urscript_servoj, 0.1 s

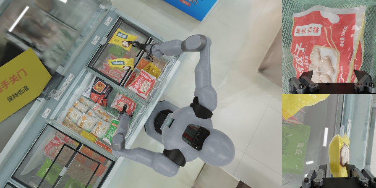R joints 44 38 -127 82 28 -8 24, 687 -421 452, 91 6 -42, 41 12 91, 40. L joints -4 -71 111 -64 32 5 9, 470 113 74, 30 -21 -93, -4 97 -23, 89. Camera 320 21 1627, 4 -9 -99, -85 -52 2
servoj([0.7642, 0.6687, -2.2080, 1.4390, 0.4814, -0.1358, 0.4152]) # right
rq_move(140) # right
servoj([-0.0705, -1.2306, 1.9329, -1.1223, 0.5637, 0.0858, 0.1636]) # left
rq_move(2) # left

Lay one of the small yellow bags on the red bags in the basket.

servoj([0.7618, 0.6643, -2.2005, 1.4348, 0.4776, -0.1363, 0.4169]) # right
rq_move(255) # right
servoj([-0.0702, -1.2365, 1.9395, -1.1181, 0.5631, 0.0855, 0.1855]) # left
rq_move(1) # left
